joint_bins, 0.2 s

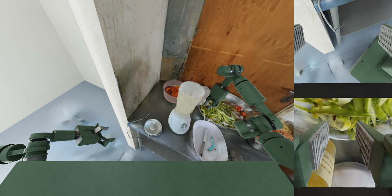R joints 160 -76 56 40 42 -102 -94, 612 -486 152, 0 7 -100, -96 -27 -2, 33. L joints -96 -36 165 -148 2 66 -36, 383 236 160, 37 -44 -82, -77 -64 0, 85. Torso joints 357. Base. Head 0 48. Camera 113 -1 804, 68 0 -74, 0 -100 0

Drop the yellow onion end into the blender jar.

128 126 128 125 127 126 130 105 128 128 128 128 128 128 128 255 128 128 128 128 128 128
